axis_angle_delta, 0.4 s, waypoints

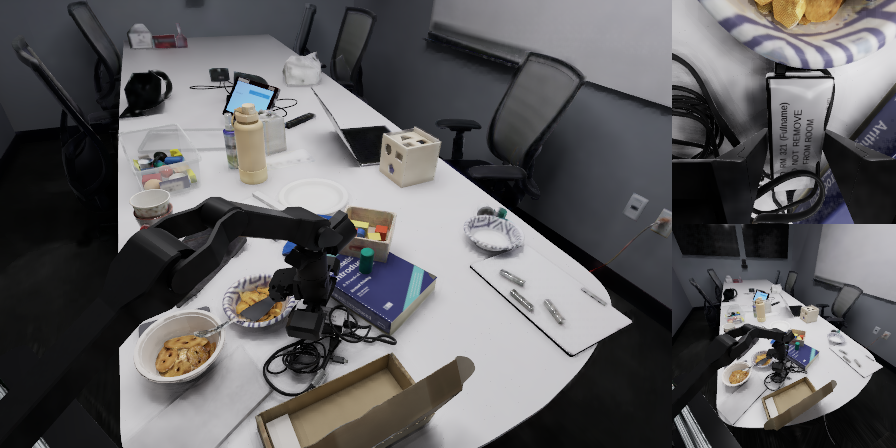R 522 -26 29, 12 -1 -99, 92 38 10, 43. Camera 106 -337 637, 68 45 -58, 57 -82 3

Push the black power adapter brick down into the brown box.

position: -0.1 -1.1 2.0; rotation: -0.07 -1.00 0.04 0.5; gripper: 0.0
